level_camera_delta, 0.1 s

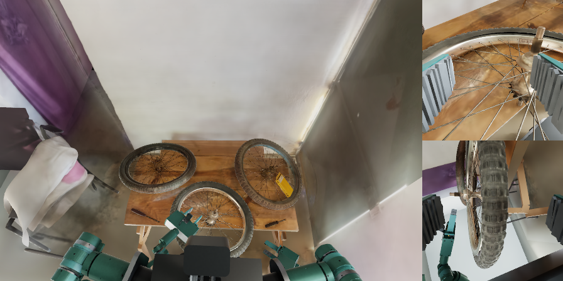R 312 1459 260, -76 25 59, 4 94 -35, 80. L -80 1337 407, 51 54 67, 78 4 -62, 58. Camera 1548, 0 83 55, 100 0 0

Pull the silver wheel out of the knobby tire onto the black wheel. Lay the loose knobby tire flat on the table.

R455501464501504511493 L554513492497514502490
